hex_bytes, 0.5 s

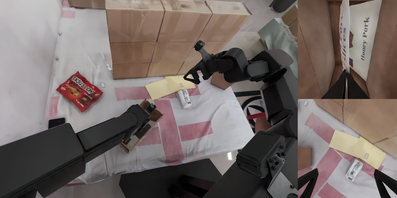R 273 439 362, -34 88 32, 70 0 72, 99. L 32 573 126, -1 100 -1, 74 0 -68, 2. Base. Camera 711, 15 89 43, 99 -17 0

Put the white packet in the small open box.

8008008008008008000237E47E98108088117E4FFF800800800
